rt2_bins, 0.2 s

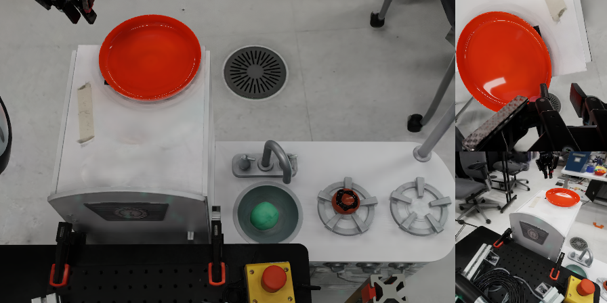R 678 120 90, -7 -29 -95, 24 92 -30, 30. Camera 91 -146 808, 43 1 -90, 3 -100 0

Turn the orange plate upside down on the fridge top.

0 128 127 124 128 128 128 168
